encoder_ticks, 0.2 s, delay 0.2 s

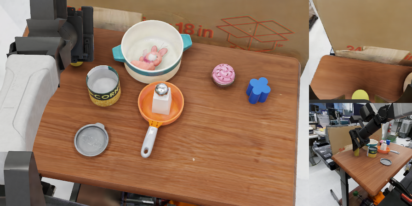R joints 14 141 119 -22 0 0, 604 154 50, 71 18 -68, 25 -97 0, 56. Camera 158 -144 798, 44 12 -89, 27 -96 0
2210,3651,3406,1802,2046,2048,56

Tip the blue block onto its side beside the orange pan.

2180,3530,3434,1711,2017,2033,56
